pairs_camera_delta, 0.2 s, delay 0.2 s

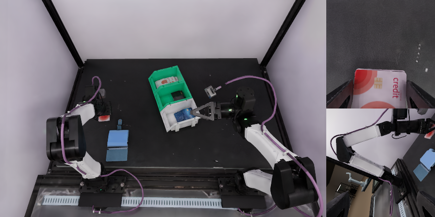R 121 14 784, -100 5 3, 4 3 100, 69. L -307 5 1066, -3 2 100, 99 -12 3, 54. Camera 970, -2 -51 -86

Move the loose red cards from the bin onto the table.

R: rotation rx=-0.1 ry=+0.0 rz=+0.0 grip=+1 | L: position x=-1 y=+20 z=+18 rotation rx=+1.9 ry=+2.3 rz=+1.6 grip=-2
